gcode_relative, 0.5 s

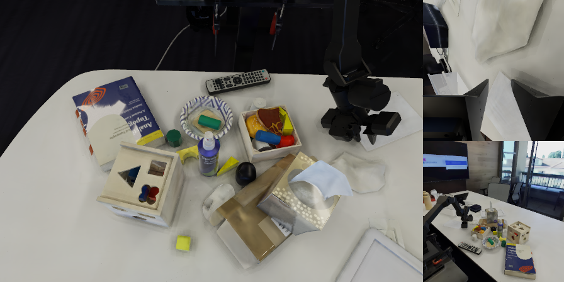R 505 309 34, 40 56 -72, -51 -51 -69, 36. Camera 848 -110 693, -45 0 -89, -1 100 0

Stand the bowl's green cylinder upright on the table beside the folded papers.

G91 G1 X7.6 Y-16.4 Z9.0 A0.0 B0.0 C0.0 S36.3
